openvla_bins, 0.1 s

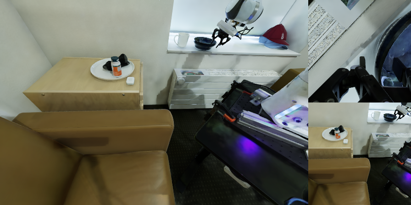R 488 -469 897, -20 41 89, -70 -70 16, 49. Camera 353, 5 -69 -72

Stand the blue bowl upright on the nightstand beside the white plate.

128 128 128 128 128 128 141
